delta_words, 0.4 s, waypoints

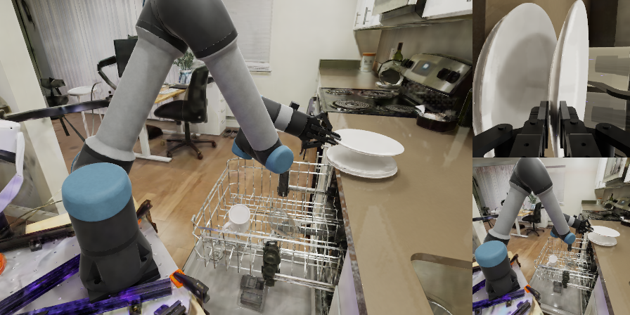R 303 286 727, 93 35 -10, 35 -94 -4, 8. Camera 375, 0 44 90, 100 0 0

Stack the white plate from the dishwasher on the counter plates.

R right 1 down 26 near 1 tipleft 4 close 8
